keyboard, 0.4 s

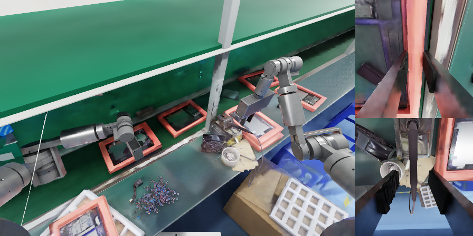R 341 613 567, -2 100 3, 86 0 51, 40. L -220 806 487, 0 100 0, 55 0 -84, 18. Base. Camera 842, 0 72 69, 100 -1 0

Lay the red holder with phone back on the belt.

L> f13 s1 x18
